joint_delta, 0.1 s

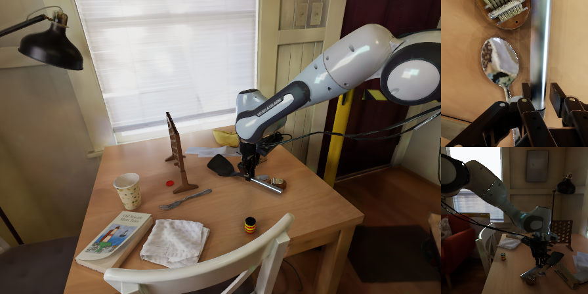R joints -11 52 -8 -79 7 130 -10, 692 -216 32, -2 0 -100, 18 98 -1, 28. Camera 422 516 584, 42 -78 -47, -89 -45 -6

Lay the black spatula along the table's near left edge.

R498504501499504519501501
